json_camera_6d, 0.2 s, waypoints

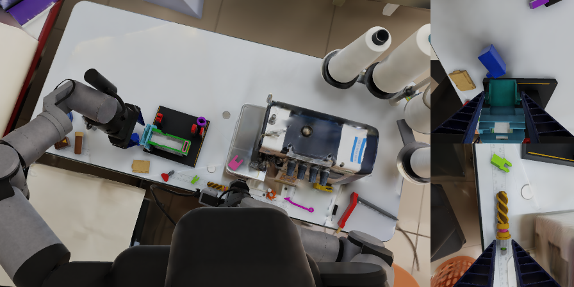R 49 146 1129, -16 -15 97, 27 -96 -10, 26. L -231 -30 1118, 19 23 96, 30 -94 17, 59. Camera 1159, 0 -18 -98
{"right": {"position": [0.049, 0.146, 1.129], "rotation": [-0.949, -0.244, -0.198, 0.267, -0.958, -0.104], "gripper": 0.026}, "left": {"position": [-0.231, -0.030, 1.118], "rotation": [-0.935, -0.255, 0.245, 0.299, -0.940, 0.165], "gripper": 0.059}}

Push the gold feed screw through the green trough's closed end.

{"right": {"position": [0.047, 0.145, 1.133], "rotation": [-0.948, -0.245, -0.201, 0.270, -0.957, -0.103], "gripper": 0.026}, "left": {"position": [-0.231, -0.031, 1.118], "rotation": [-0.935, -0.255, 0.245, 0.300, -0.940, 0.165], "gripper": 0.060}}
